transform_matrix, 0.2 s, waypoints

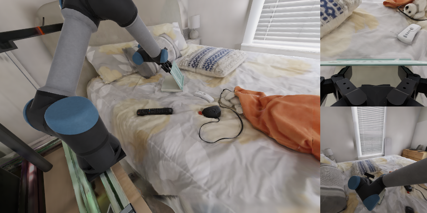R 661 290 113, 44 -55 -71, -77 -64 2, 85. Camera 35 -384 502, 45 65 -61, 77 -63 -12
matrix: 0.466 -0.766 0.443 0.661 -0.538 -0.643 -0.545 0.290 0.702 0.016 -0.712 0.113; gripper: 0.085

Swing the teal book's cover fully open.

matrix: 0.459 -0.766 0.451 0.680 -0.542 -0.643 -0.541 0.271 0.704 0.004 -0.710 0.127
